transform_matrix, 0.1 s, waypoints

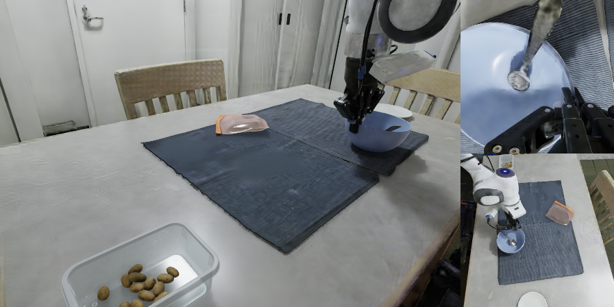R 472 -131 67, -4 -17 -99, 26 95 -17, 5. Camera 186 514 314, 67 -59 -46, -64 -77 5
matrix: -0.965 0.258 -0.045 0.472 0.261 0.951 -0.166 -0.131 0.000 -0.172 -0.985 0.067; gripper: 0.005

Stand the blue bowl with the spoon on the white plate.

matrix: -0.965 0.256 -0.051 0.473 0.261 0.951 -0.168 -0.139 0.005 -0.175 -0.984 0.105; gripper: 0.000
